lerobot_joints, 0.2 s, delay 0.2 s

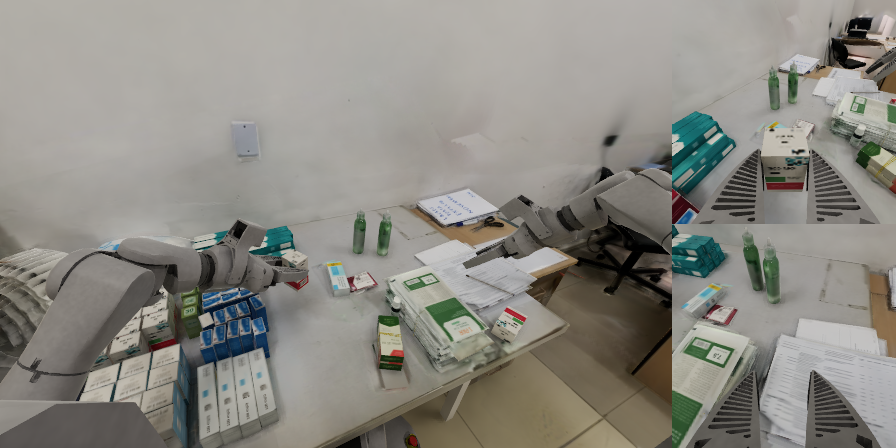R joints -52 -59 -18 -81 13 -48 65, 377 -387 144, 45 39 -80, 65 -76 -1, 69. L joints 90 27 -4 -139 -12 68 -35, 286 117 177, 66 -52 -53, -62 -78 0, 60. Base. Camera -237 25 613, 86 -2 -51, -1 -100 2
{"right_j1.pos": -52.1, "right_j2.pos": -58.9, "right_j3.pos": -18.0, "right_j4.pos": -81.3, "right_j5.pos": 13.3, "right_j6.pos": -47.8, "right_j7.pos": 64.9, "right_grip.pos": 58, "left_j1.pos": 90.2, "left_j2.pos": 27.0, "left_j3.pos": -3.9, "left_j4.pos": -138.6, "left_j5.pos": -12.5, "left_j6.pos": 67.6, "left_j7.pos": -34.9, "left_grip.pos": 50, "forward.pos": 0.0, "left.pos": 0.0, "turn_left.pos": 0.0}

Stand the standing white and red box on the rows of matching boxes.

{"right_j1.pos": -76.3, "right_j2.pos": -69.2, "right_j3.pos": -0.1, "right_j4.pos": -84.5, "right_j5.pos": 25.2, "right_j6.pos": -36.1, "right_j7.pos": 63.1, "right_grip.pos": 58, "left_j1.pos": 98.1, "left_j2.pos": 28.1, "left_j3.pos": -20.6, "left_j4.pos": -141.3, "left_j5.pos": -14.4, "left_j6.pos": 68.2, "left_j7.pos": -39.5, "left_grip.pos": 47, "forward.pos": -0.2, "left.pos": -0.1, "turn_left.pos": 0.0}
